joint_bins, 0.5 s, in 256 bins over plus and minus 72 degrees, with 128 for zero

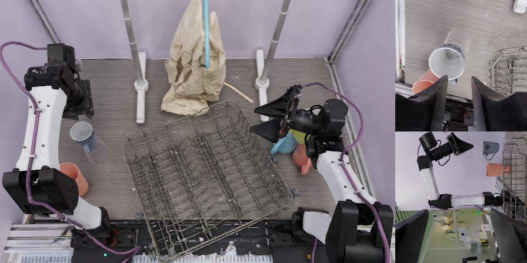R joints -7 65 34 30 -74 91, 254 -158 298, 37 93 -1, -3 1 -100, 88. L joints 4 88 95 -74 -7 -5, 309 351 248, 37 16 -91, 22 -97 -8, 34. Camera -167 -4 977, 49 1 -87, -1 -100 -2

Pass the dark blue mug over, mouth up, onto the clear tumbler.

128 128 128 128 128 128 255 128 128 128 128 128 128 101
